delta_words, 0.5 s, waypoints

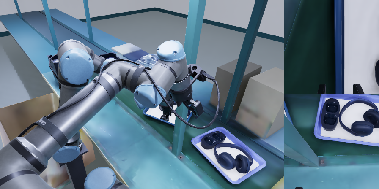R 180 489 605, 35 90 26, 60 0 -80, 88. L 161 792 922, 18 93 32, 46 -37 80, 34. Camera 905, 0 56 83, 100 0 0

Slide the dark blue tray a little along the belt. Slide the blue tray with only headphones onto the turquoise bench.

R right 106 down 100 near 13 tipnear 4 cw 1 tipleft 19 L right 0 tipaway 0 open 1
